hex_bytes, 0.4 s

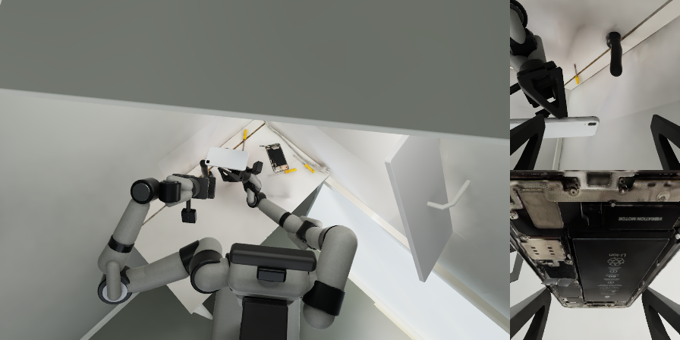R -94 965 560, -60 -80 3, 21 -12 97, 75. L -168 926 443, 10 84 54, -99 4 11, 89. Camera 1245, 2 88 47, 100 -2 0

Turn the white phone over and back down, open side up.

79F7F37CCA545726B19FA800800800800800800030
